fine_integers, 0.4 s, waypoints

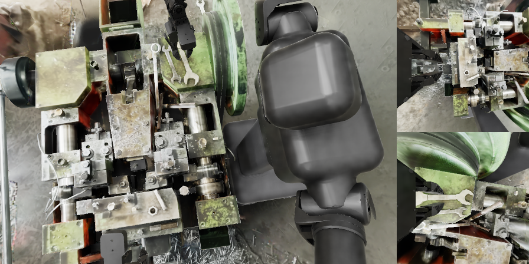R 269 -355 37, -3 20 -98, 99 17 0, 25. L 482 290 141, -2 -21 -98, -100 8 0, 26. Camera 290 164 913, -4 -24 -97, -99 15 0
26856,-35522,3662,-19201,-22836,-1926,2534,48201,29023,14147,20168,-21895,2129,2578

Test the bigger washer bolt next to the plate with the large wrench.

26357,-35747,3635,-19230,-22649,-1987,2599,48207,29014,14154,20192,-21878,2141,2600
